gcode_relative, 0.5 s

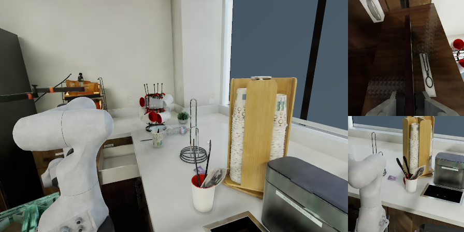R 113 600 -117, 97 17 -15, 16 -5 99, 11. Camera -14 -582 506, 55 80 -26, 82 -58 -4

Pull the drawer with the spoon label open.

G91 G1 X-63.9 Y19.6 Z0.8 A0.0 B0.0 C0.0 S2.1
